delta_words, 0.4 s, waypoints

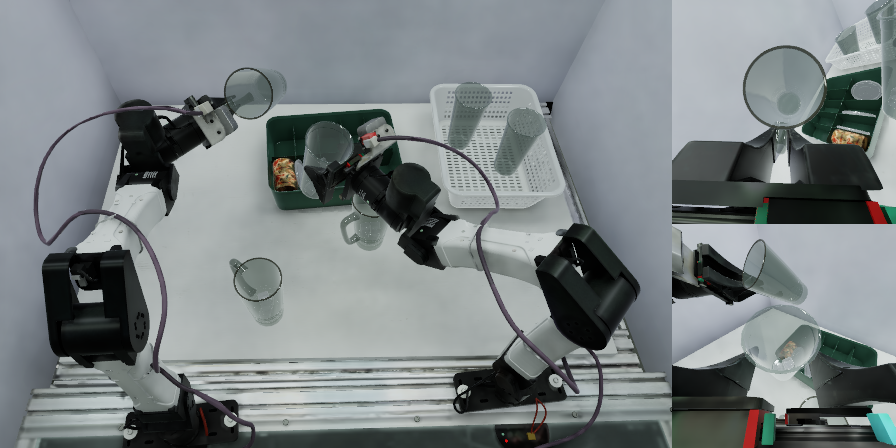R -14 659 561, -68 -11 73, 73 7 68, 78. L -185 614 652, 74 -5 67, 52 69 -51, 13. Camera 928, 0 84 54, 100 -1 0

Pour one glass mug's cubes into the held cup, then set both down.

R left 33 down 46 near 17 tipnear 2 cw 1 tipright 4 close 3 L left 56 down 48 near 16 tipnear 16 ccw 10 tipright 4 close 13
